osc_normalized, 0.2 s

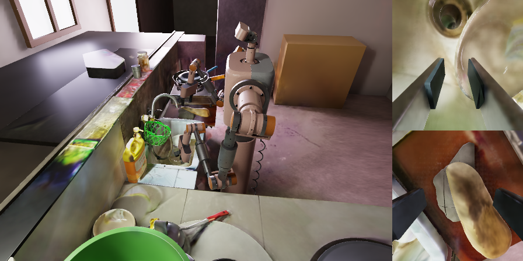R 390 -435 232, 20 -12 -97, -54 -84 0, 77. L 338 34 71, 19 -18 -97, 41 -88 24, 26. Camera 92 1125 1059, 12 -82 -56, -99 -14 0

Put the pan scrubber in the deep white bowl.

[0.000, 0.000, 0.000, 0.000, 0.000, 0.000, -1.00, 0.007, -0.006, 0.012, -0.006, -0.006, 0.002, 0.30]
